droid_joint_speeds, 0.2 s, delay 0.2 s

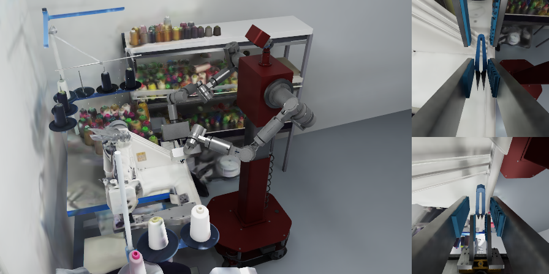R joints 163 -111 40 33 60 -80 -44, 470 -10 244, 1 42 -91, -100 4 0, 29. L joints -133 -91 137 -65 -60 71 52, 470 39 238, -1 -64 -77, -100 3 -1, 19. Camera 891 1528 1433, -29 -77 -56, -94 35 0

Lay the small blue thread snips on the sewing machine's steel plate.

[-0.12, 0.39, -0.21, 0.97, -0.39, -0.31, -0.05, 0.67, 0.46, 0.55, -0.15, -0.96, 0.43, -0.14, -0.98, 1.00]
